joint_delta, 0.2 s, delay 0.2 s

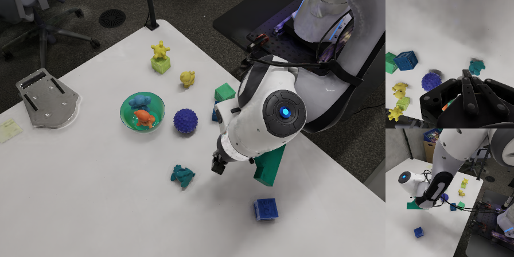R joints 27 35 -13 -113 -13 144 94, 593 100 171, 3 -26 -97, 93 37 -7, 2. Camera 805 234 826, -30 -33 -90, -73 69 -1

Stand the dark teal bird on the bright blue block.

R276537641540703529272560
